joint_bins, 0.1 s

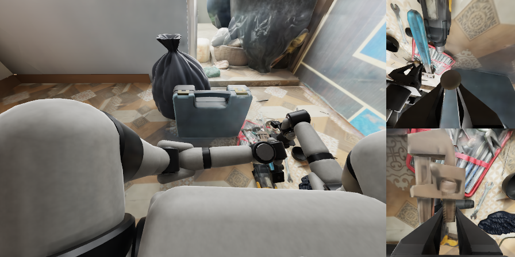R joints -6 31 4 -102 5 90 -27, 486 -359 147, 17 0 -99, 3 -100 0, 22. L joints -26 -4 -78 -96 -91 3 -88, 389 -232 225, 47 -9 -88, -10 98 -16, 21. Torso joints 11. Base. Camera 60 60 733, 69 2 -73, 3 -100 0

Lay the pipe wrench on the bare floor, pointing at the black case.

128 128 128 128 128 128 128 0 128 128 128 128 128 128 128 0 128 127 125 130
